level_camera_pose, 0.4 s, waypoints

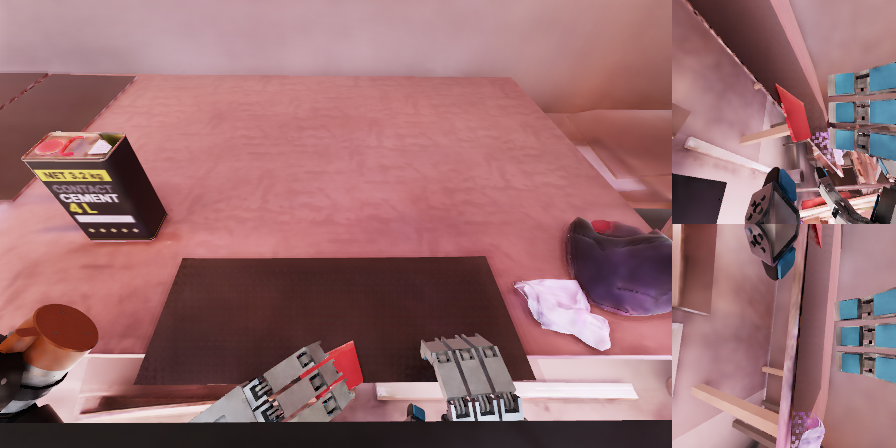R 154 571 157, -6 75 66, -46 57 -69, 70, tips -101 -54 142, -118 -138 144, -92 -157 141, -65 -174 139. L -25 564 120, 47 70 53, 34 -70 63, 58, tips -101 58 140, -109 130 141, -81 146 139, -52 157 134. Base. Head 0 47. Camera 603, 0 73 68, 100 -1 0
R539643289494575566454557431070t500500500i500500500m500500500r500500500 L494641280547570553534430563058t500500500i500500500m500500500r500500500 B500500500 E500500

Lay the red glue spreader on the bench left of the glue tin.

R539645289493573568456558432071 L495643279548569554536428560059t500499500
